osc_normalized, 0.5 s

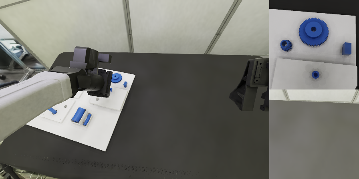R 338 -246 238, 76 1 -65, 2 -100 0, 73. L 456 176 65, 57 -8 -82, -16 -99 -1, 33. Camera 161 7 526, 57 8 -82, 4 -100 -6

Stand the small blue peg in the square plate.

[0.000, 0.000, 0.000, 0.000, 0.000, 0.000, -0.99, 0.170, -0.030, -0.038, 0.000, -0.003, 0.002, 0.10]
